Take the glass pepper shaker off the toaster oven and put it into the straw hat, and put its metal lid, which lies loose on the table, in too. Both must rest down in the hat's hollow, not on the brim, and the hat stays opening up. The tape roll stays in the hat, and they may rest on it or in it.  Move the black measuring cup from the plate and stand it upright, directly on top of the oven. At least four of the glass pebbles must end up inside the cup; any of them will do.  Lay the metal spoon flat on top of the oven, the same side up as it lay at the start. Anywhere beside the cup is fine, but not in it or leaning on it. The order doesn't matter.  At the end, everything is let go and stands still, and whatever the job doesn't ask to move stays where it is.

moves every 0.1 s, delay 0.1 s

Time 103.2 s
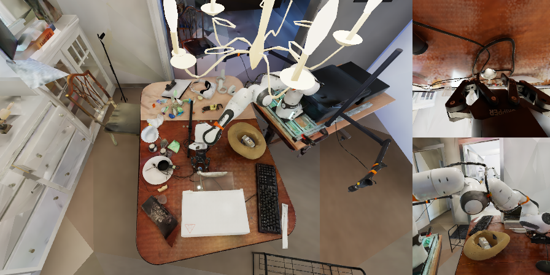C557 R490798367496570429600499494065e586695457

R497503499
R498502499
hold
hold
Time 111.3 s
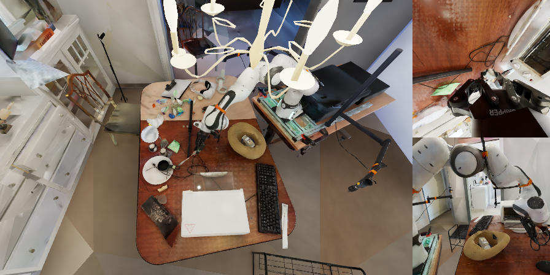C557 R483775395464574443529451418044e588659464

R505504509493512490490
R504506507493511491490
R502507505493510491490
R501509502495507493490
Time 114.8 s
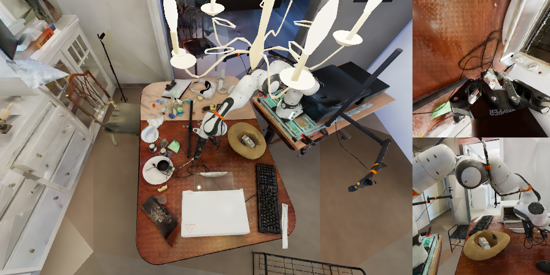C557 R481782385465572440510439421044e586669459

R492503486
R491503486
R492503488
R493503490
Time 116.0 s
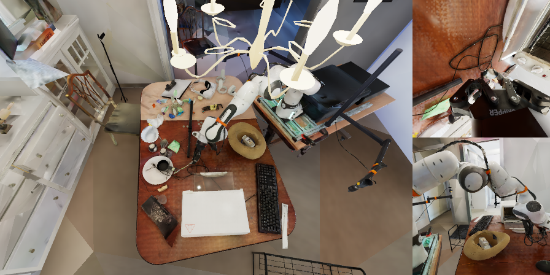C557 R478783379461573444512443418044e588674453

R505504504508498506490
R505504505508498506490
R505504505509498506490
R505504505509498505490
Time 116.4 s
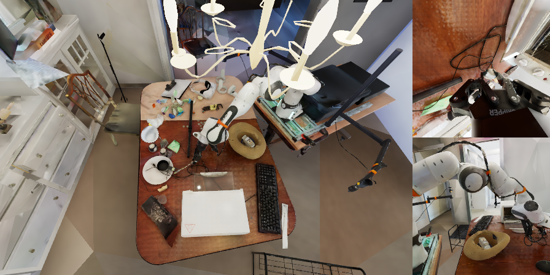C557 R478784379458574447515448416044e588675451

R504504506509498505490
R504504506509499506490
R504504507509499506490
R504504507509498506490
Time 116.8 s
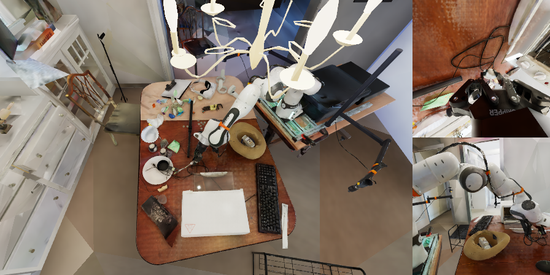C557 R479784379456575450517453414044e589675449

R504504507509498505490
R504504507509498505490
R503504507509498506490
R504504506509499506490
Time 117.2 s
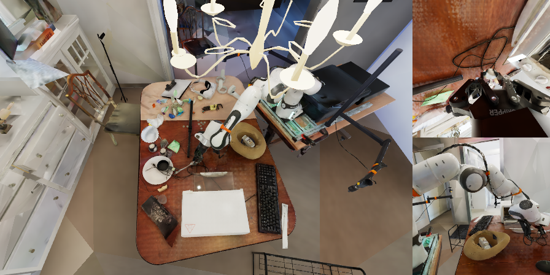C557 R479785379453575454520458411044e590676447

R504504506509498506490
R503504507509498506490
R503503507509498506490
R502503507509498506490
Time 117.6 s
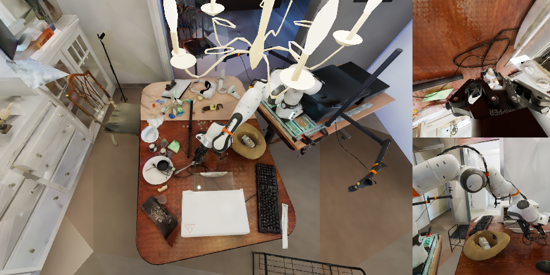C557 R479786379450576458522464409044e591677445

R502503507509498506490
R502503506510498506490
R502503506510498506490
R502502506509499506490
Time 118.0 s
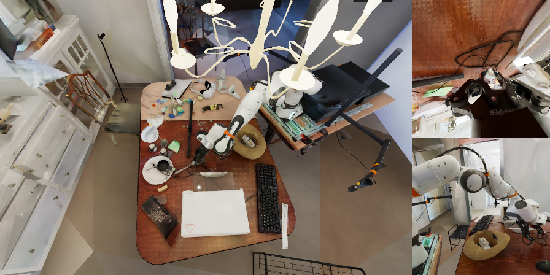C557 R480787379448576461525470408044e592678443

R501502505508500506490
R501502506508500506490
R500502506508500506490
R500501506508500506490
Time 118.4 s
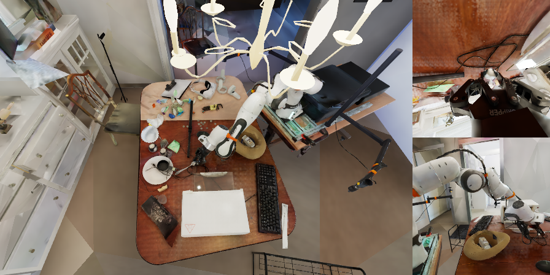C557 R480788379445576465528478407044e594679440

R499501505507500506490
R499500505507500506490
R498500505506500504490
R497499505504501503490
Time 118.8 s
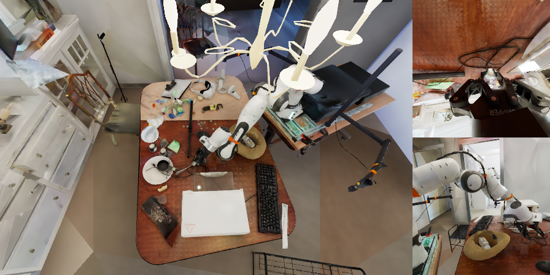C557 R481789380442575469529484406044e596680437

R497498504503501503490
R498498503
R497497504
R497498504
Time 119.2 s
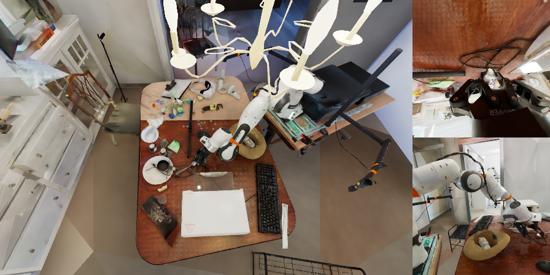C557 R481789380441575471529486405044e597680436

R499498502
R500499501
hold
hold
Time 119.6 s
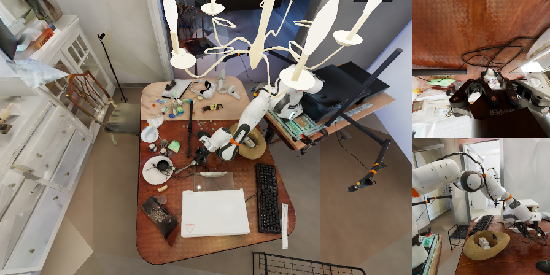C557 R480788381440574472529488405044e597681435

hold
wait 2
R500496500
R500493500500500499490
R500489500
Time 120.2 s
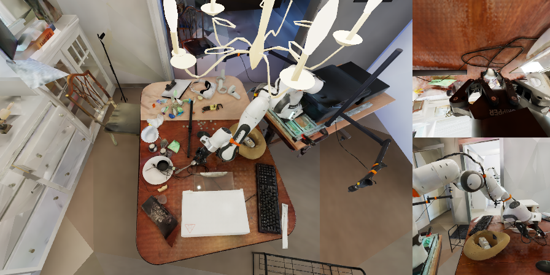C557 R480788381439574472529488405044e597681435

R501486499
R503484498500499497490
R505482499500499496490
R509484502497499494490
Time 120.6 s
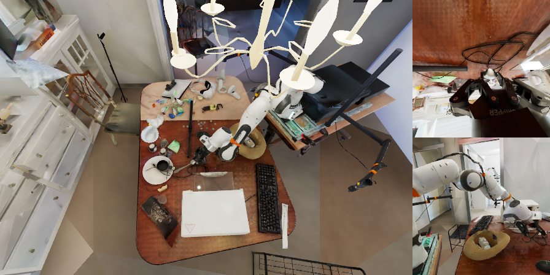C557 R479786381438574473529489405044e598680434

R513488506494500492490
R517492509492500489490
R518492512490500489490
R519491512490499489490
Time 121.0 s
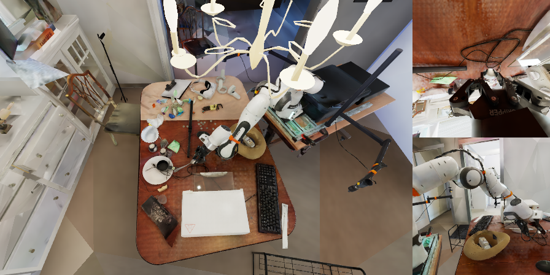C557 R479784381441575470525482405044e597676437

R520489510490498490490
R520488509490498491490
R522488508490498491490
R522488507490498491490
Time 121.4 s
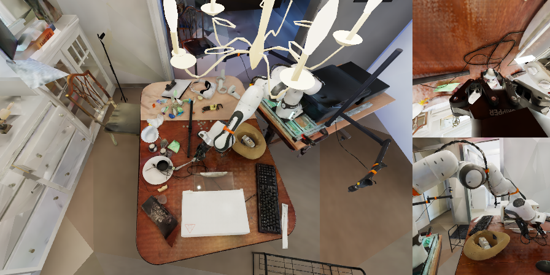C557 R482784385447576463521469407044e591672448

R522488508490498491490
R520488507490498492490
R519488507489498492490
R516489506489498493490
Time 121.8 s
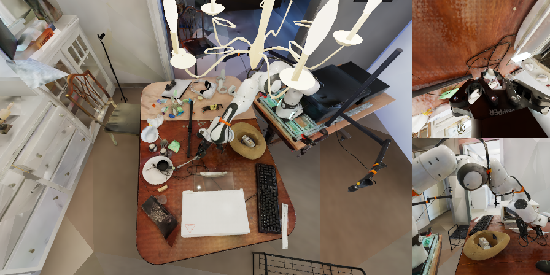C557 R485783388451576457515458410044e587669458

R513490505488497493490
R509491503487497494490
R507493501487498494490e492499537
R505495500487498494490
